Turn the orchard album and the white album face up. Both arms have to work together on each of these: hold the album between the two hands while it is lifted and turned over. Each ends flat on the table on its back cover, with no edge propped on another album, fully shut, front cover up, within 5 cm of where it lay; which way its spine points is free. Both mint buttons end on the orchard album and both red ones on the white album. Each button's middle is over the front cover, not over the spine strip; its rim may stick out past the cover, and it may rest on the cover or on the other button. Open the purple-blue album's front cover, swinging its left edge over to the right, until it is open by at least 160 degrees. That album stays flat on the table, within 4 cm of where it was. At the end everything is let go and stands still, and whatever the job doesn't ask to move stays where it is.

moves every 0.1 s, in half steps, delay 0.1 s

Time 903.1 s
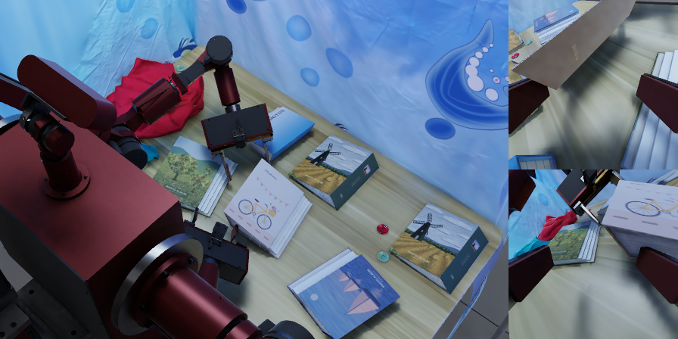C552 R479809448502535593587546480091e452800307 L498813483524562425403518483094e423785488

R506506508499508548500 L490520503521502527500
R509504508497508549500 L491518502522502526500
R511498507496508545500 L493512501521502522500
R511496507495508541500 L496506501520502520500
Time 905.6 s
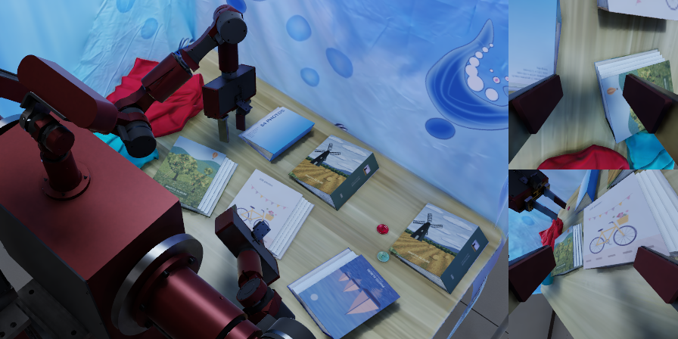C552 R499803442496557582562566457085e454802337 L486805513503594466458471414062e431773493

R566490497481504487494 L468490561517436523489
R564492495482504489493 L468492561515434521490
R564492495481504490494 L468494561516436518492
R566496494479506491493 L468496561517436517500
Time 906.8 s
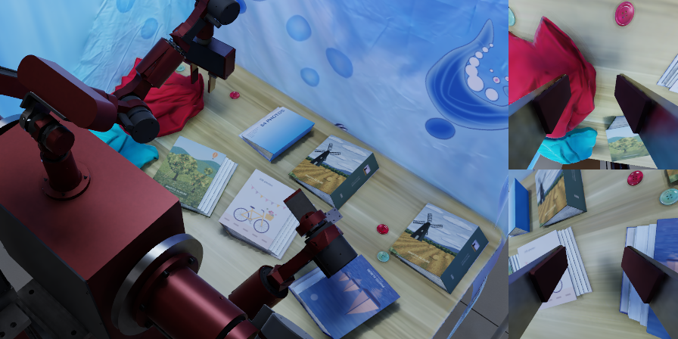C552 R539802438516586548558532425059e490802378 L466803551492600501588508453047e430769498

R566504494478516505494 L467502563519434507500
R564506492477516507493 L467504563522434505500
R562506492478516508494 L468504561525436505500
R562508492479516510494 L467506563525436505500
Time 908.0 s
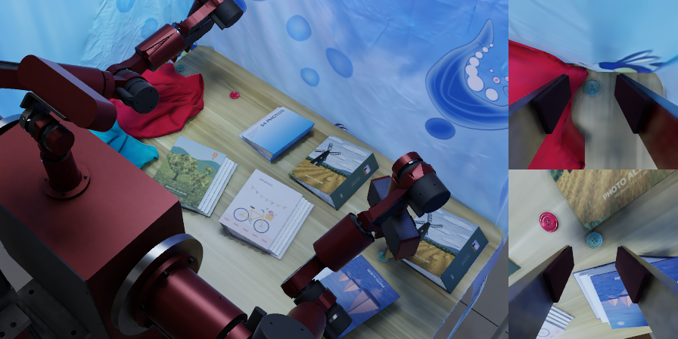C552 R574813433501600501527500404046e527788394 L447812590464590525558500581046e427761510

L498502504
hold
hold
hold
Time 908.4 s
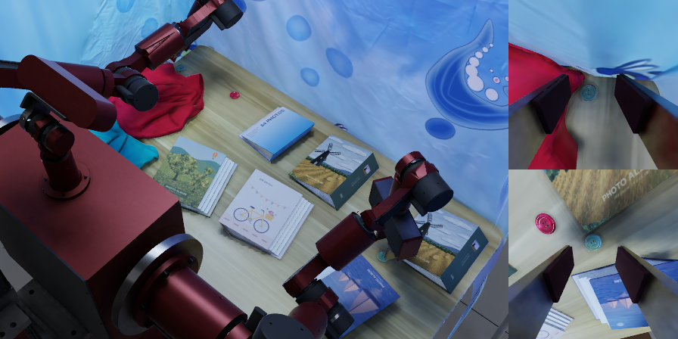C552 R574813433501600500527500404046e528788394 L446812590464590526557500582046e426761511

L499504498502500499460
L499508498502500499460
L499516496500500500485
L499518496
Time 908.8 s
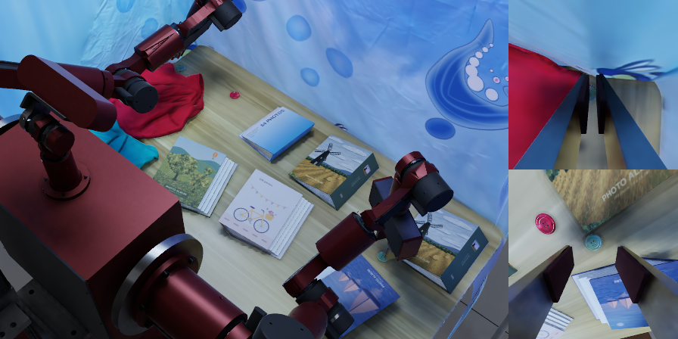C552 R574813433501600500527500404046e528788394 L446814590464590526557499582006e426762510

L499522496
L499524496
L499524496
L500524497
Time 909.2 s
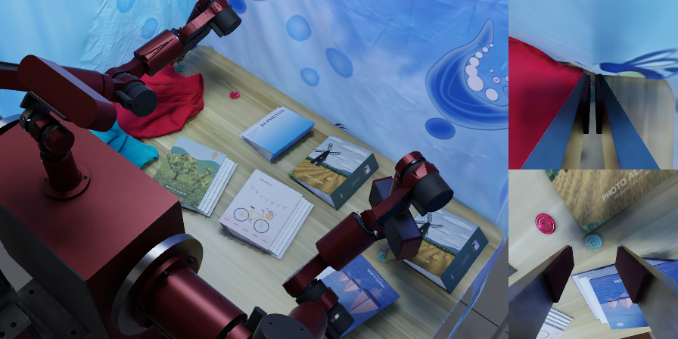C552 R574813433501600500527500404046e528788394 L446818589464590526557499582004e425764509

L500520500
L500516500
L500510500
L500508500
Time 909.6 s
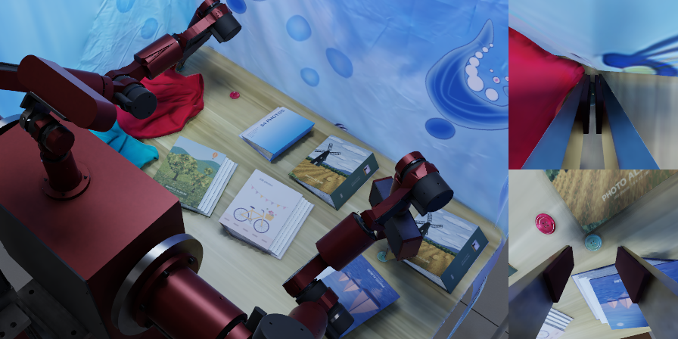C552 R574813433501600500527500404046e528788394 L446821589464590526557499582004e425765509

hold
hold
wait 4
L506502498
L510502497
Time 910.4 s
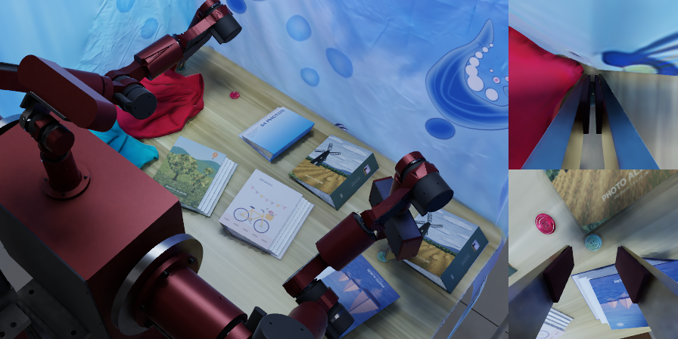C552 R574813433501600500527500404046e528788394 L446822589464589526557499582004e425765509

L517500496
L523500496
L526500494
L525500495
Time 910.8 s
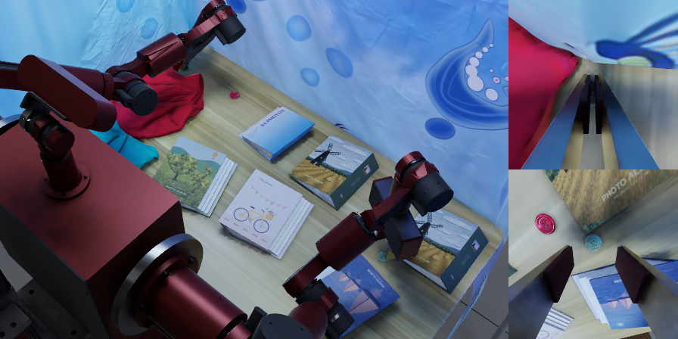C552 R574813433501600500527500404046e528788394 L450822589464589527557499582004e426762510

L517500496
L509498498
L503496497500500500540
L500492497500500500540
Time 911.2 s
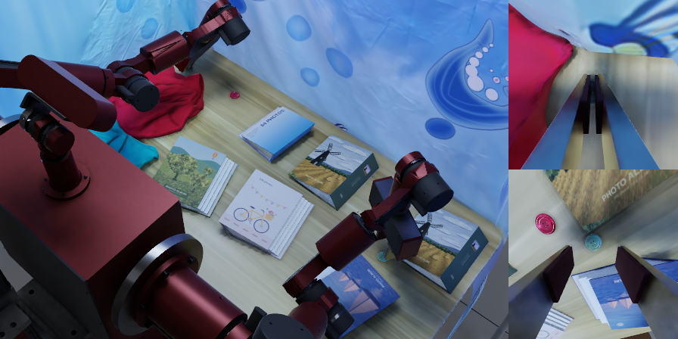C552 R574813433501600500527500404046e528788394 L453821588464589527557499582027e427760510

L497492500500500500517
L494494500
L496494498
L496496498
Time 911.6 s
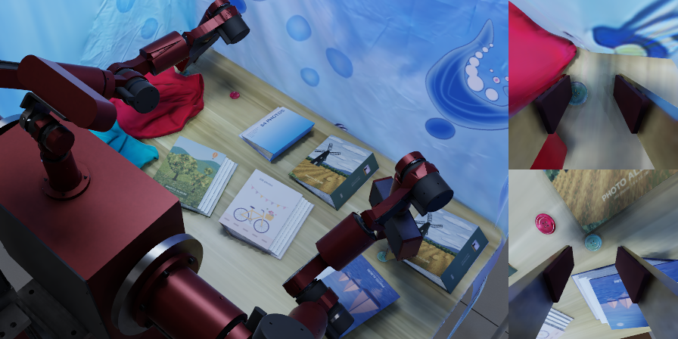C552 R574813433501600500527500404046e528788394 L452821588464590526557499582044e427761509

hold
hold
hold
hold
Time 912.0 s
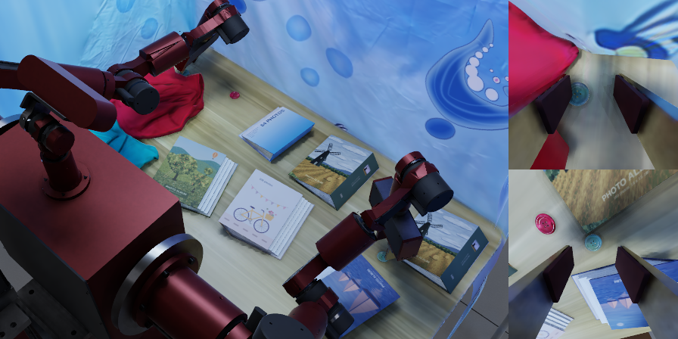C552 R574813433501600500527500404046e528788394 L451820588464590526557499582044e427761509

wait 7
R500504500 L502502499498494494500
R501506502 L502502496495488488500
R501512502 L500502494493478480500
R501518502 L502502493489472472500
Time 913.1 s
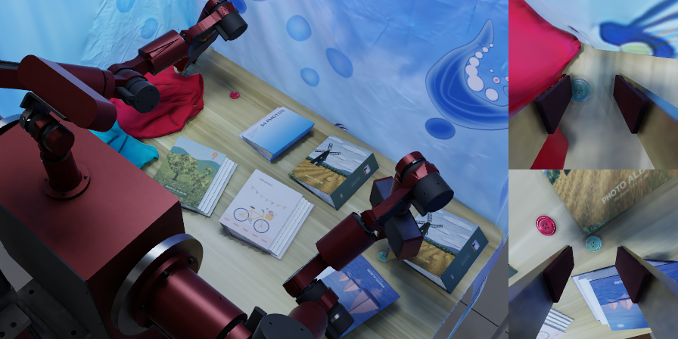C552 R575814433502600500526500404046e527788394 L452821586470593520549497587044e427761510

R501520502 L503502492488470471500
R501520502500502500500 L503502492488468471500
R501520502 L503502492488468471500
R501520502 L503502492488470471500
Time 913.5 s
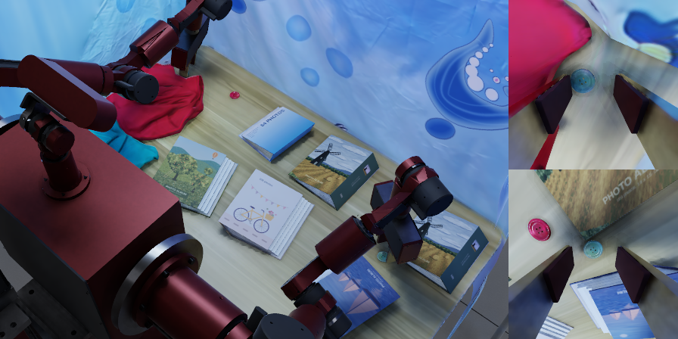C552 R576818433502600500525500403046e527789393 L453821584488599506527497596044e425761511

R501514502 L502502493491478477500
R501510502 L502502496493484485500
R501506502 L502502499496492493500
hold
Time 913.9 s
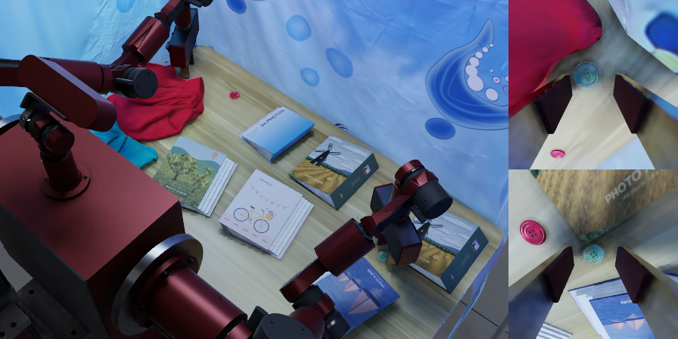C552 R576820434502600500525500403046e526790392 L453822584500600500514500599044e424761512

hold
hold
hold
hold
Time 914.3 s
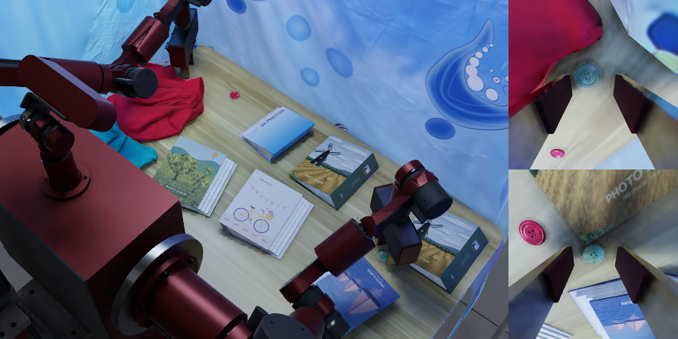C552 R576820434502600500525500403046e526790392 L453822584500600500514500599044e424761512

R497504500 L500502500
R497508500 L500506500
R497512500503500500500 L500508500
R497514500 L500510500
R499512498 L500510500
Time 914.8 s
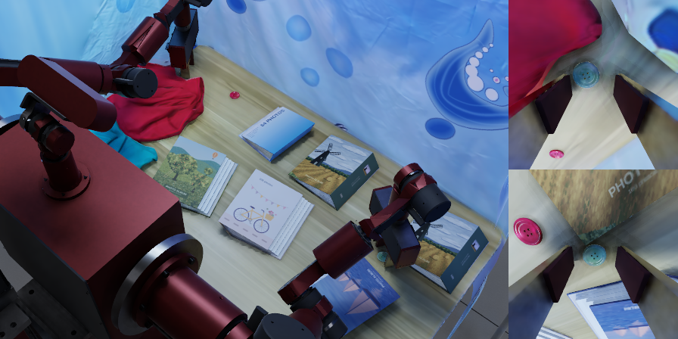C552 R576823434502600501525501403046e525791391 L453823584500600501514499599044e424762512

R500508500 L500508500
hold
hold
hold
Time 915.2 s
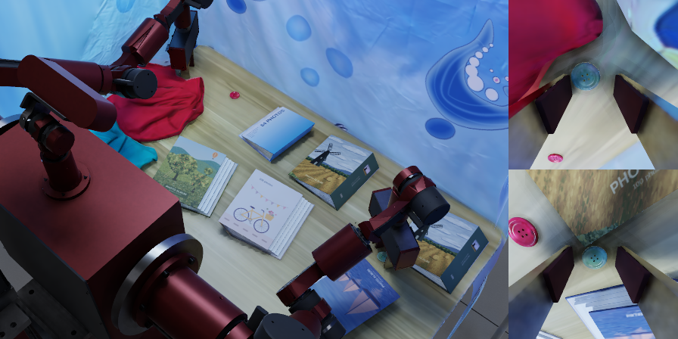C552 R576824434502600502525501403046e524791391 L453824584500600501515499599044e424762512

hold
R500502500500500500490 L500502500499500498491
R500502500500500500490 L500504500499500498491
R500502500500500500480 L498502501500500500481
R500502500500500500482 L500500500500500500482
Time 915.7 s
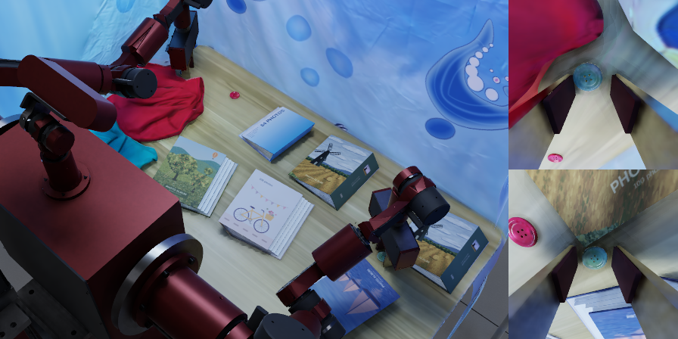C552 R576824434502600502525501403026e524791391 L453824584501600500514500599027e424762512

R500500500500500500493 L500500500500500500493
R500500500500500500494 L500502500500500500493
R500500500500500500494 L500502500500500500493
R500500500500500500504 L500500500500500500504
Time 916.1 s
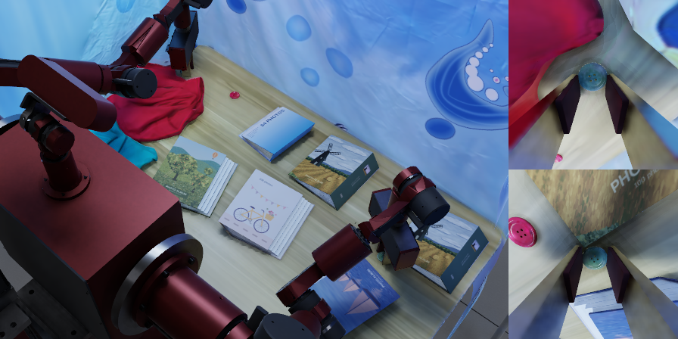C552 R576824434502600502525501403026e524792391 L453824584501600500514500599026e424762512

L500500500500500500490
hold
L500502500500500500504
hold
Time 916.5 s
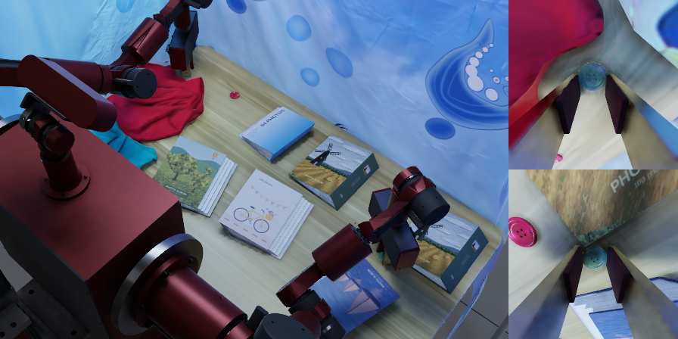C552 R576824434502600502525501403026e524792391 L453824584501600500514500599026e424762512

L500494500500500500490
L500486500
L503466500500500500504
L503448500
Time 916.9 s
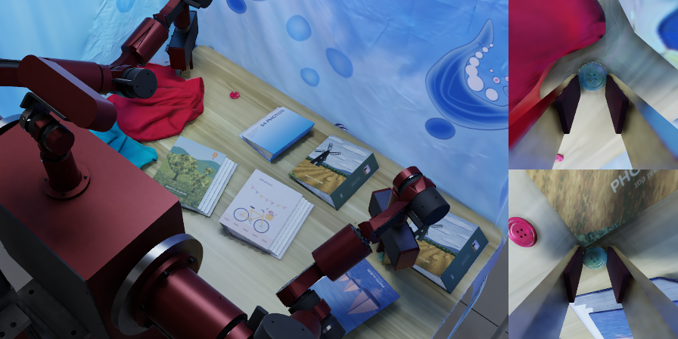C552 R576824434502600502525501403026e524792391 L453821584500600500514500599026e424761512

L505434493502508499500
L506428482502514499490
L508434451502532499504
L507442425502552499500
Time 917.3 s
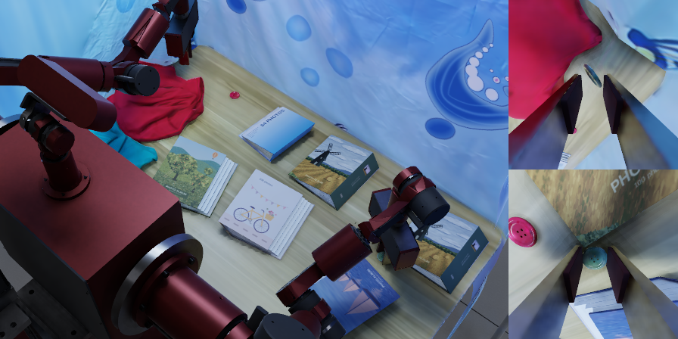C552 R576824434502600502525501403026e524792391 L453808581501600501523499597021e427760510

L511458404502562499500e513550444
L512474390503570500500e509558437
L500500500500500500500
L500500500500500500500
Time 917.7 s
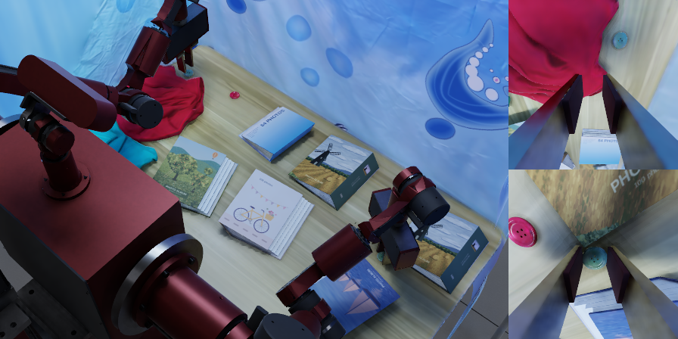C552 R576824434502600502525501403026e524792391 L456801566502600501554498584020e430767499

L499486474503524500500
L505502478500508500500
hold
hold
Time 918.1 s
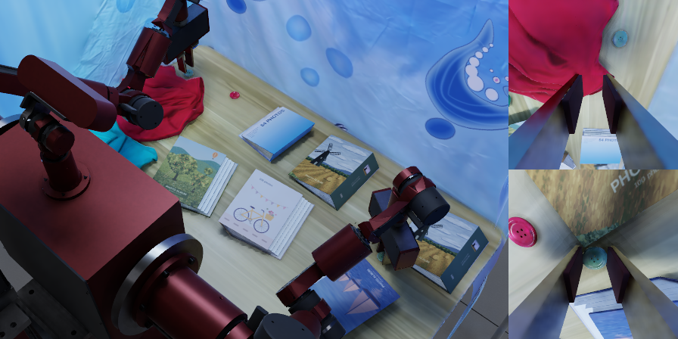C552 R576824434502600502525501403026e524792391 L456799563502600502562497578020e430767499

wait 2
L499502514498492501506
L498506528498482501506
L496510551499468498509
L496514566497456500507
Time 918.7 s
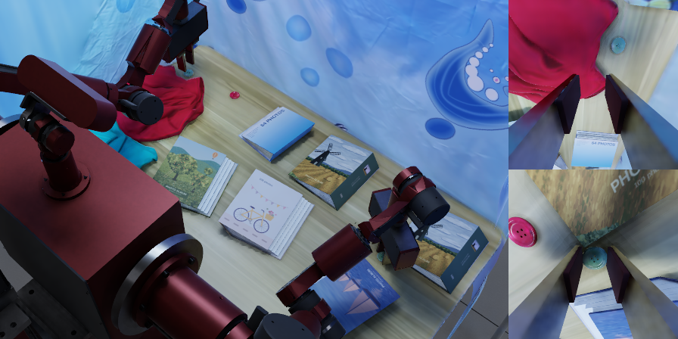C552 R576824434502600502525501403026e524792391 L455801568502600502550498587031e429764503

L494518570498452501506
L494524570498452501505
L497534552499466498500
L497542537499478498500
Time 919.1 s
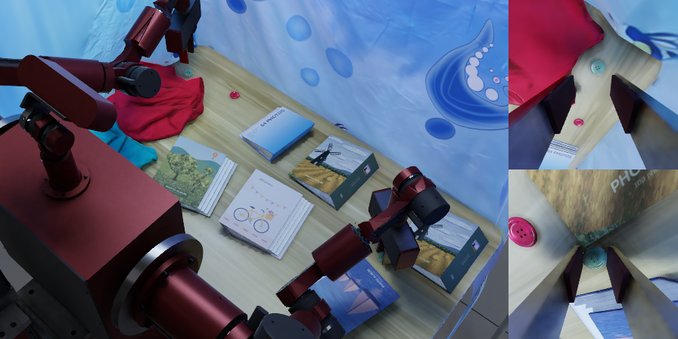C552 R576824434502600502525501403026e524792391 L454807583501600501519499598037e427758511

L499546517500488500500
L498550504
L500544500e484526503
L500540497e484524503
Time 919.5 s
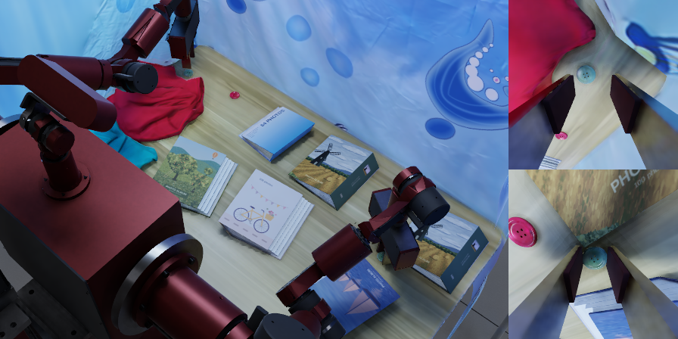C552 R576824434502600502525501403026e524792391 L454817584501600500514499599037e424759513

L499530498
L499520498
L499508498
hold
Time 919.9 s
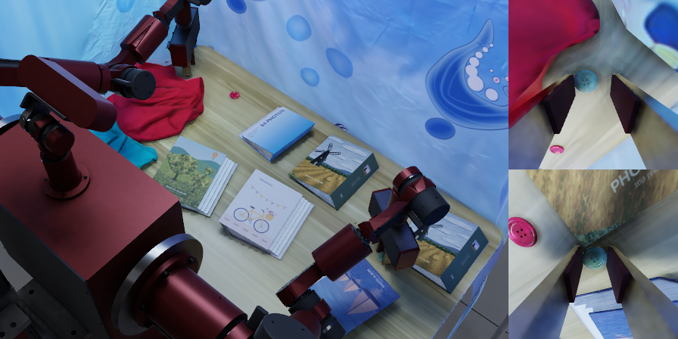C552 R576824434502600502525501403026e524792391 L454821584501600500514500599037e423762513

hold
hold
L499504498
L496506495
L495510494
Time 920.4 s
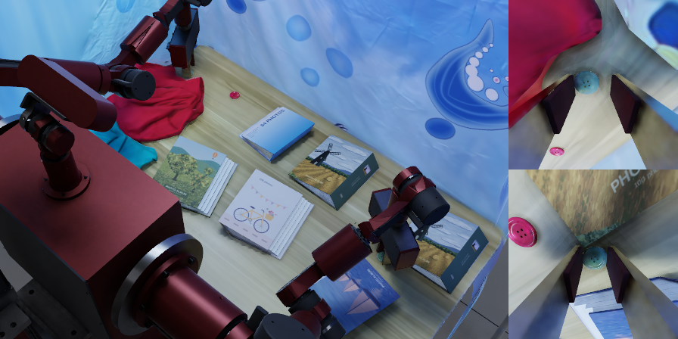C552 R576824434502600502525501403026e524792391 L454822584501600500514500599037e422763513

L498512494
L499510496
L500508500
L498504501
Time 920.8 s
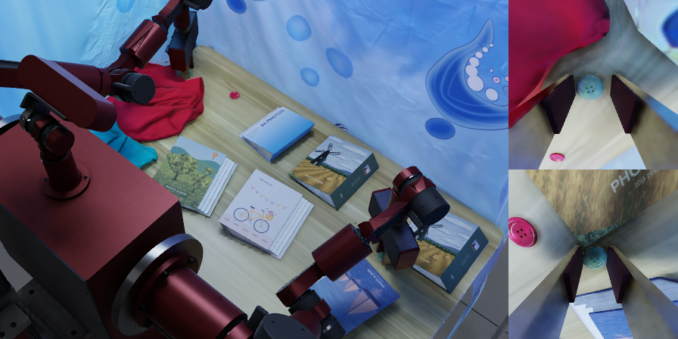C552 R576824434502600502525501403026e524792391 L453824583501600501514499599037e422764512

hold
hold
hold
L502502499498500501482
L500504500498500501482
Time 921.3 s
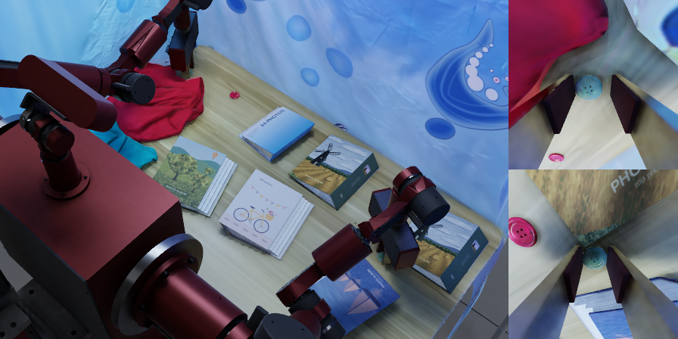C552 R576824434502600502525501403026e524792391 L453824583501600500514500599032e422764512

L500502500500500500493
L500500500500500500493
L500502500500500500493
hold
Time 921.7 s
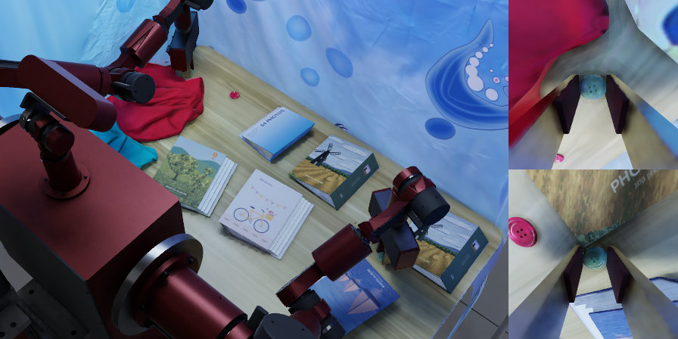C552 R576824434502600502525501403026e524792391 L453824583500600500514500599027e422764512

R500500500500500500514 L500496500
R500500500500500500507 L501490502
L501474502
L501460502
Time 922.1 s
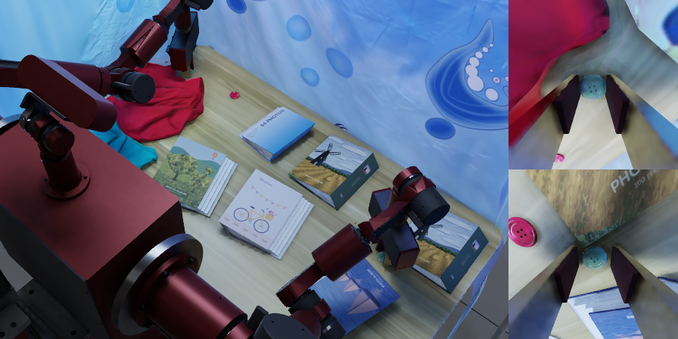C552 R576824434502600502525501403033e524792391 L453822583500600499514501599027e423763513

L504448499501504502490
L507438496500506503490
R500502500 L513438481495520510490
L517444467492536515490
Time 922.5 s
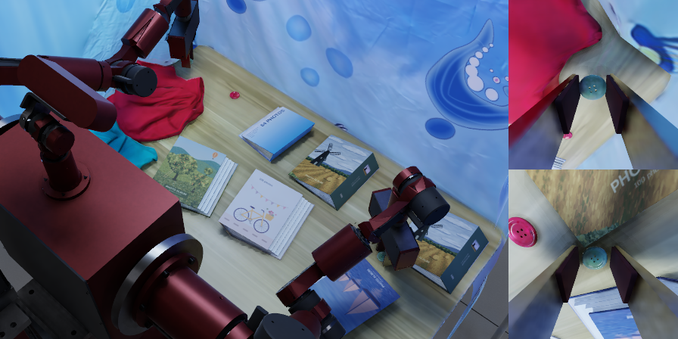C552 R576824434502600502525501403033e524792391 L454810581497600498521502598027e425758513

R500502500 L520454446489550518490
R500504500 L518464429486558520490
R500502500500500500489 L516476420483562517490e517504480
R500500500500500500489 L514482417480564514490e515516474
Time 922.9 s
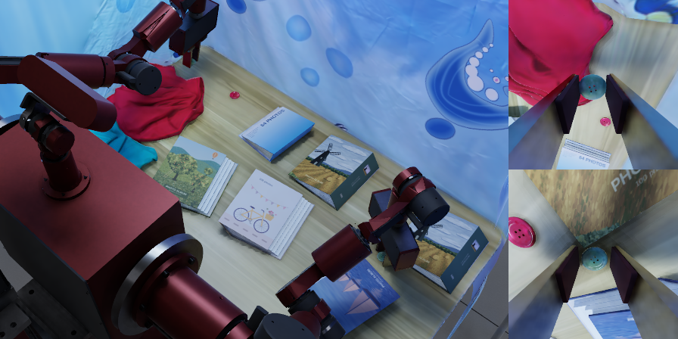C552 R576824434502600502525501403027e524792391 L458802568481598493559517579027e430754511

R500500500500500500492 L512490409481564511490
R500502500500500500493 L512494409481564506490
R500502500500500500493 L511500402480564501490
L511504399482564497490
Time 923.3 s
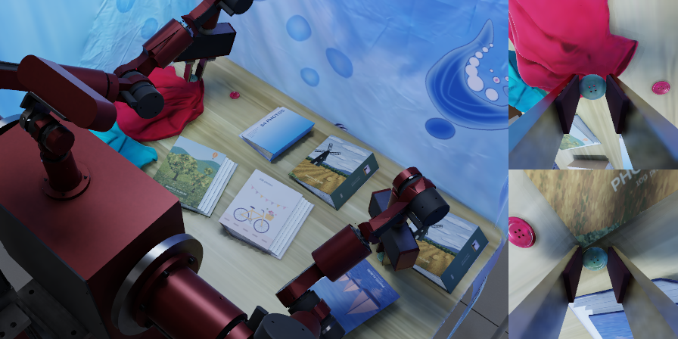C552 R576824434502600502525501403026e524792391 L460800551473596491585529543027e432760503

L510508397482566491490
L510510397484564487490
L509516393489564481490
L507520394492564478490
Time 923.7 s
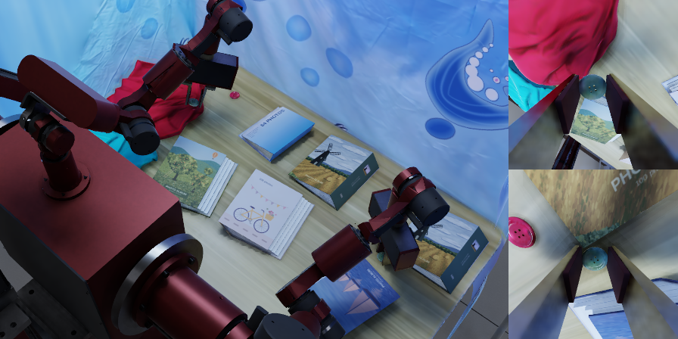C552 R576824434502600502525501403026e524792391 L463801526478597493597521487027e431775488

L504530397496560477490
L504534400501558473490
L500538413503548476490
L496542427504538480490
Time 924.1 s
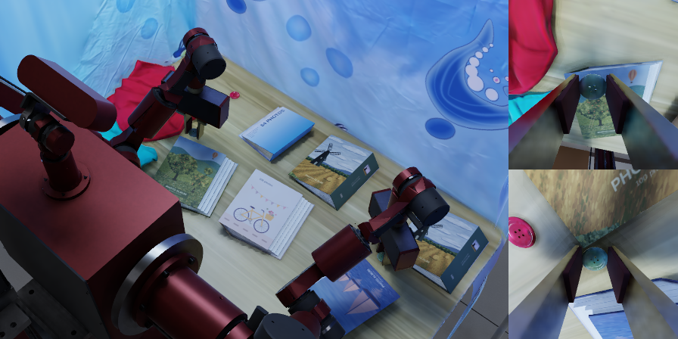C552 R576824434502600502525501403026e524792391 L464807505495600500585504448027e425789474

L495538451504526486490
L494532471502514493490
L496520483502506496514e484518475
L496514493e493508480
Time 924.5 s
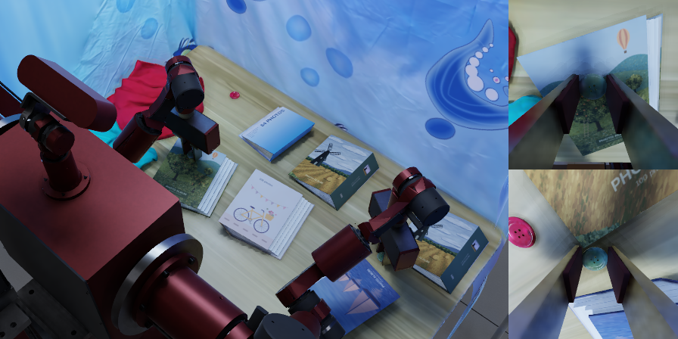C552 R576824434502600502525501403026e524792391 L463814498503600502577499437035e418797467

L497508497499500498507
hold
hold
hold
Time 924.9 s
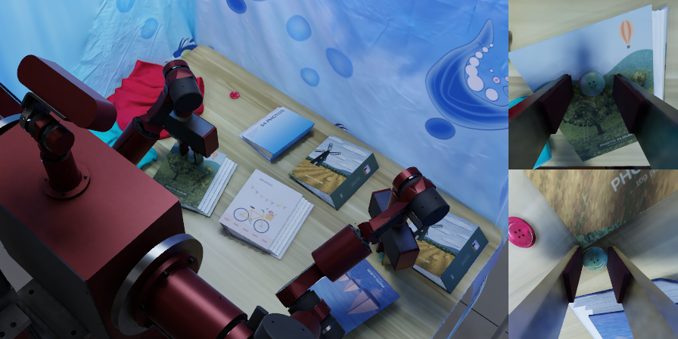C552 R576824434502600502525501403026e524792391 L463814498503600502577499437042e418797466

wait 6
R496490501500498500490 L503490503
R491482505502494499490 L505480509498502501500
R466464516507480499504 L514464532495504504500
R444448524512468498500 L524450553492504506500
R418448536515452495490 L536452582491506508500
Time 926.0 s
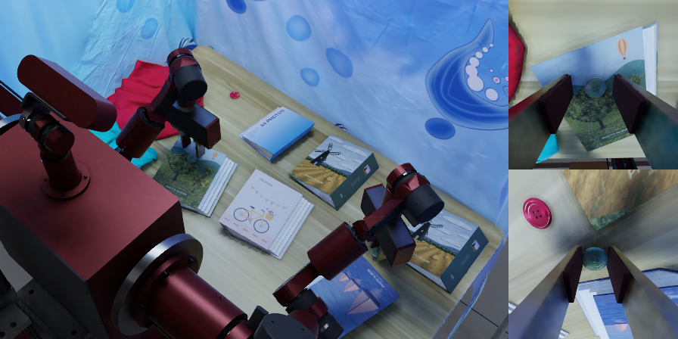C552 R569818436502600506538505408026e521792392 L465808504501600498576499435042e423791474

R396452544516440494490 L544460604489510509500
R384460546516434494504 L547474617490512506500
R383468547515432493500 L548486622493516504500
R383476547513432491490 L547498623498520501500
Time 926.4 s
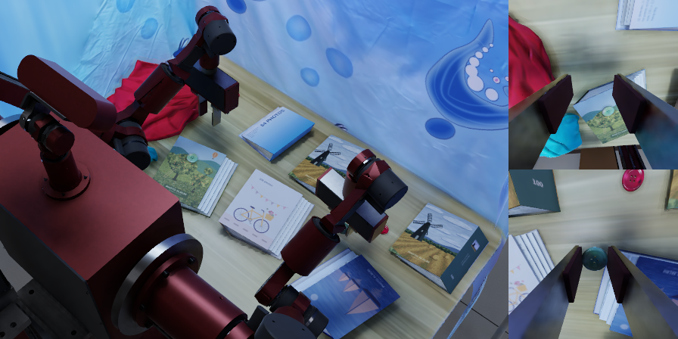C552 R549809445502598517573511433026e513792392 L474803523495600492570497428042e429777490

R380478550513432491490 L547506626502522496500
R380482550511432491504 L544518623506522495500
R380486547508432491500 L543528616509524492500
R377490550508430491490 L532532591509520492500
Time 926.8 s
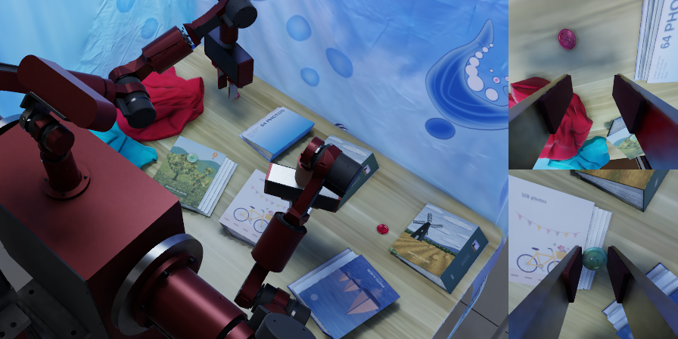C552 R520805456496597526599508486026e502792393 L486808552497600495553497416042e428760509

R377492550508430491490 L521530568509516492500
R380496547503430492504e482484516 L511516535505508496500
R378498548502430493500e485478523 L502510512
R381502549502430493490 L501502504
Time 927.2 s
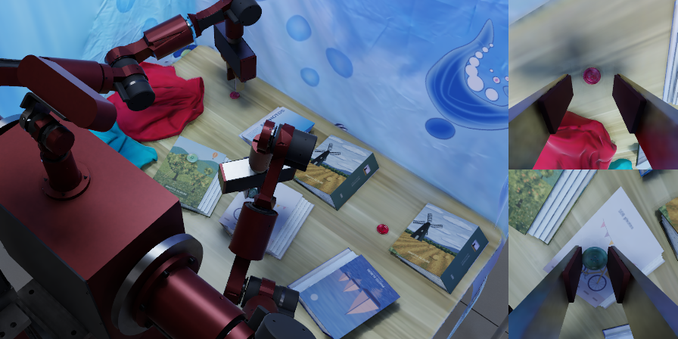C552 R494804466488596524592502539026e496789396 L488813561500600499548499412042e428754514

R378506548502430493490
R384514546499434496504
R386518545497434497500
R406528535496446498490
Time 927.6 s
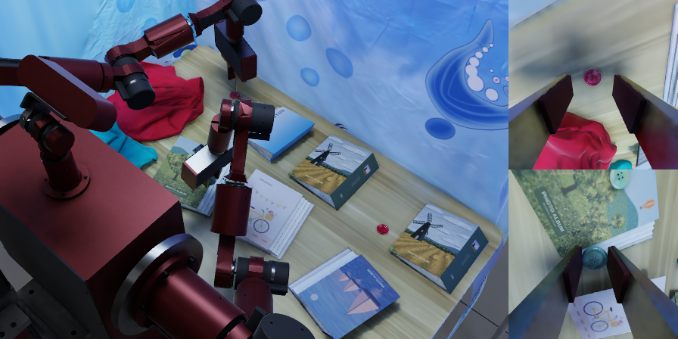C552 R472807475482597517565499576026e492783401 L488813561500600499548499412042e428754515

R424528531497458500490
R452528520497472500504
R469526513499482498500
R485520507500492500514
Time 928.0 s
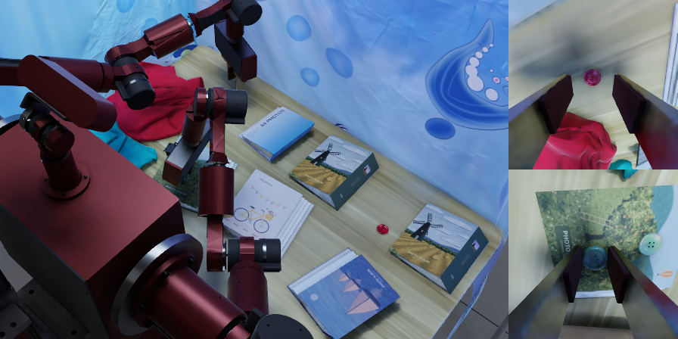C552 R458814481478597509541500591026e488776406 L488813561500600499548499412042e428754515

R494512502
R498506501500498500507
hold
hold
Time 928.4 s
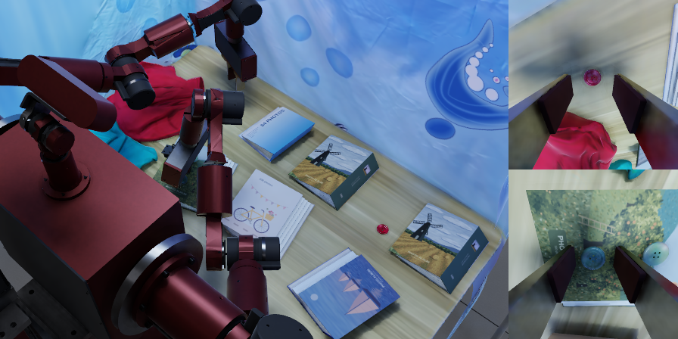C552 R457815482478597509539500592042e488775406 L488813561500600499548499412042e428754515

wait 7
R506492498500502500500
R512484495
R542472488500510500500
R568460481499516498500
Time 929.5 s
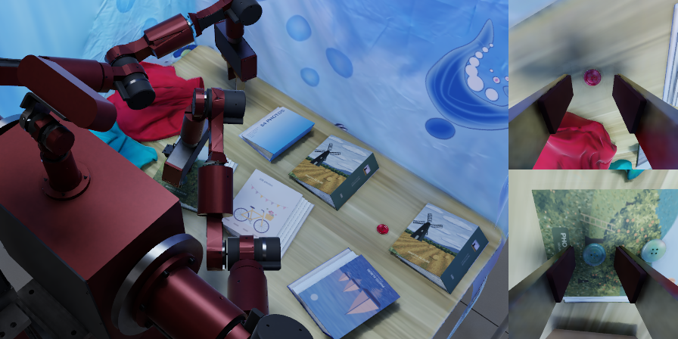C552 R459812481478597510540500591042e489776406 L488813561500600499548499412042e428754515

R599464474499524498500
R616470470499528498500
R626480466497530497500
R629486466496532498500
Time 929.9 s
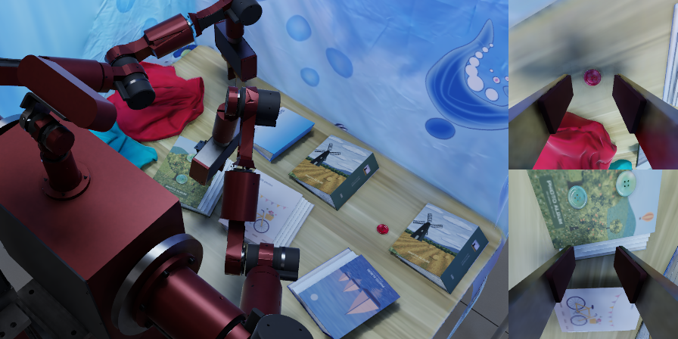C552 R480805476481597513556500583042e499779405 L488813561500600499548499412042e428754515

R627492468496534498500
R630496468496534498500
R632500467495534497500
R629500466495534497500
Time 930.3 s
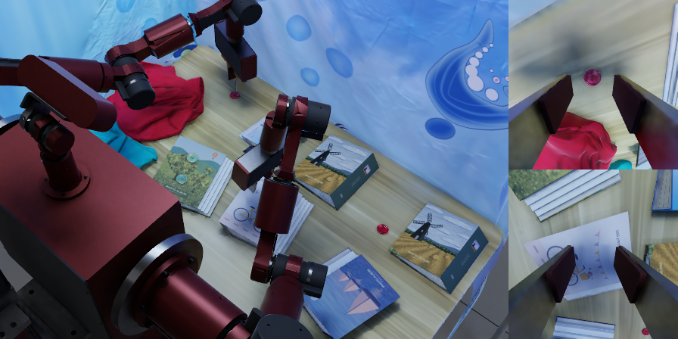C552 R510803467486598513577502564042e514783402 L488813561500600499548499412042e428754515

R627504468493532498500
R630506468492534497500
R632508467490534495500
R629510466492534497500
